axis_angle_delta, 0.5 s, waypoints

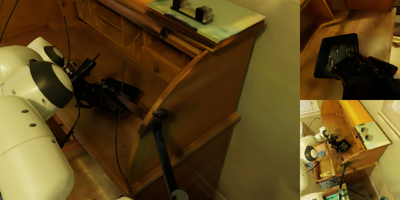R 584 -335 229, -51 -39 -77, -38 90 -20, 7. Camera -191 6 1026, 58 -45 -68, -61 -79 -1

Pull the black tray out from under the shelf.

position: 4.9 9.2 0.4; rotation: -0.12 0.16 0.98 8.2; gripper: 0.0
